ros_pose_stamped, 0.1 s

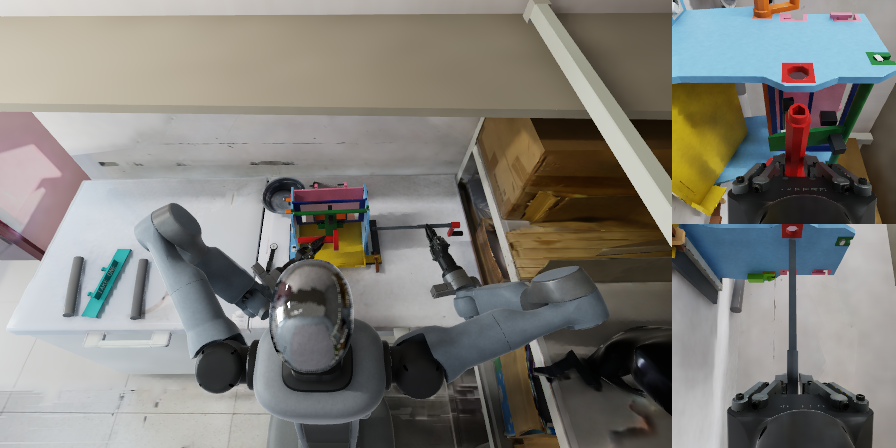R 495 -346 167, 95 30 -1, 1 0 100, 14. L 445 12 166, 74 -68 -1, 0 -1 100, 22. Camera -174 -43 1177, 56 1 -83, 1 -100 -1
right_pose: {position: {x: 0.4950, y: -0.3462, z: 0.1674}, orientation: {x: 0.419, y: 0.572, z: 0.570, w: 0.416}}
right_gripper: {position: 0.0144}
left_pose: {position: {x: 0.4453, y: 0.0120, z: 0.1665}, orientation: {x: 0.650, y: 0.284, z: 0.285, w: 0.645}}
left_gripper: {position: 0.0220}

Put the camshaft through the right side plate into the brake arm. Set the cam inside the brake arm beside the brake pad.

right_pose: {position: {x: 0.4954, y: -0.3436, z: 0.1674}, orientation: {x: 0.419, y: 0.571, z: 0.570, w: 0.416}}
right_gripper: {position: 0.0000}
left_pose: {position: {x: 0.4496, y: 0.0124, z: 0.1666}, orientation: {x: 0.650, y: 0.284, z: 0.285, w: 0.645}}
left_gripper: {position: 0.0000}
